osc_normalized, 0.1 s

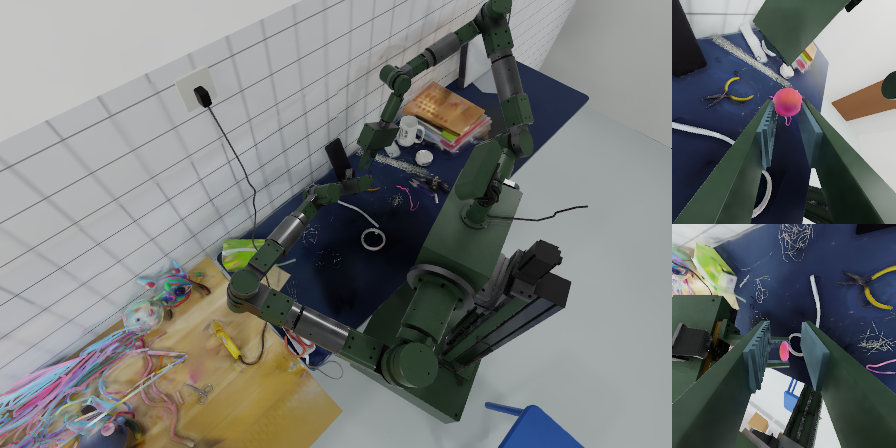R 381 -171 244, 13 48 -87, -22 -84 -50, 27. L 351 -135 213, -23 -84 -50, -77 -16 61, 21. Camera 51 574 1162, 27 -45 -85, -86 -51 0

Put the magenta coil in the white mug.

[-0.008, 0.007, -0.012, 0.000, 0.000, 0.000, 0.37, 0.000, 0.000, 0.000, 0.000, 0.000, 0.000, 1.00]
